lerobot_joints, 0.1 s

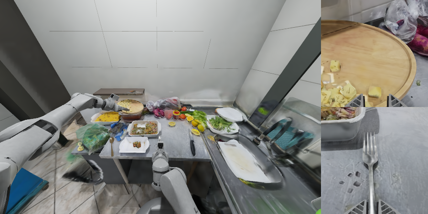R joints -72 7 -36 -118 11 -50 -44, 461 23 23, 72 0 -69, 0 -100 -1, 10. L joints 0 52 41 -62 -38 35 -40, 777 342 189, 65 -40 -65, -52 -86 0, 25. Base. Camera 57 25 681, 84 -1 -54, 0 -100 0
{"right_j1.pos": -72.0, "right_j2.pos": 7.4, "right_j3.pos": -35.6, "right_j4.pos": -118.4, "right_j5.pos": 11.0, "right_j6.pos": -49.5, "right_j7.pos": -44.1, "right_grip.pos": 8, "left_j1.pos": 0.2, "left_j2.pos": 51.7, "left_j3.pos": 40.9, "left_j4.pos": -62.3, "left_j5.pos": -37.7, "left_j6.pos": 35.1, "left_j7.pos": -39.7, "left_grip.pos": 21, "forward.pos": 0.0, "left.pos": 0.0, "turn_left.pos": 0.0}

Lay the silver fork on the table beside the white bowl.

{"right_j1.pos": -71.5, "right_j2.pos": 7.8, "right_j3.pos": -35.6, "right_j4.pos": -117.3, "right_j5.pos": 10.9, "right_j6.pos": -49.1, "right_j7.pos": -44.1, "right_grip.pos": 0, "left_j1.pos": -0.8, "left_j2.pos": 51.0, "left_j3.pos": 41.7, "left_j4.pos": -60.2, "left_j5.pos": -36.9, "left_j6.pos": 34.2, "left_j7.pos": -41.2, "left_grip.pos": 22, "forward.pos": 0.0, "left.pos": 0.2, "turn_left.pos": 0.0}
